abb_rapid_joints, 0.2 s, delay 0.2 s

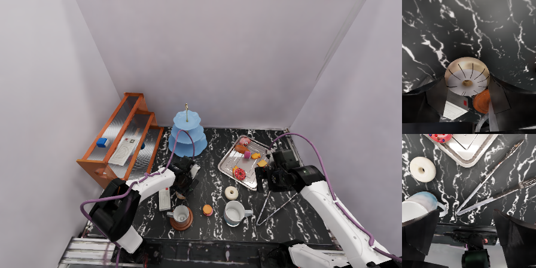R joints 15 69 65 -61 3 8, 237 -247 174, 41 4 -91, 10 -100 0, 91. L joints -31 95 56 -35 0 0, 262 143 33, 24 -15 -96, -52 -85 0, 66. Camera -77 50 847, 68 1 -74, 4 -100 2
T_ROB_R: MoveAbsJ [14.9,69.1,64.9,-61.5,3.4,8.5], vmax, fine, tool0;
T_ROB_R: g_MoveTo 90.8;
T_ROB_L: MoveAbsJ [-31.4,94.7,56.2,-34.9,0.2,0.1], vmax, fine, tool0;
T_ROB_L: g_MoveTo 65.8;

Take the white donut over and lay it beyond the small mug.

T_ROB_R: g_MoveTo 90.7;
T_ROB_L: MoveAbsJ [-31.6,97.1,55.8,-34.7,0.1,0.5], vmax, fine, tool0;
T_ROB_L: g_MoveTo 25.2;
